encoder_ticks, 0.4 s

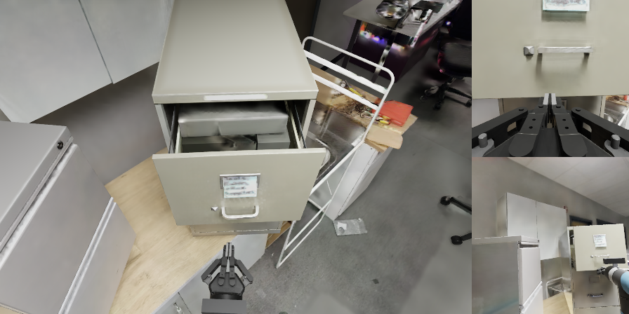R joints -226 -122 147 -205 -92 0, 355 -181 467, 68 -73 0, -73 -68 0, 1. Camera 150 -1 1177, 45 -45 -77, -71 -71 0
-520,662,3722,-286,1006,2049,1

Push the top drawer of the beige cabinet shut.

-518,716,3683,-301,1010,2049,0
